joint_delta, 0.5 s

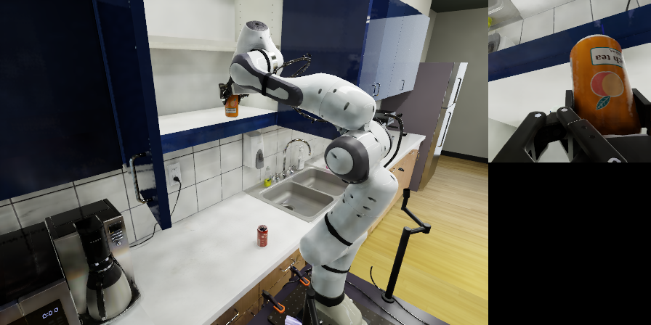R joints -14 -22 11 -92 -9 110 16, 527 -46 741, 62 -24 -75, 36 93 0, 58. Camera -258 683 888, 65 -67 -37, -72 -70 0

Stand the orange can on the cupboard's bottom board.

R506634559648458459549459
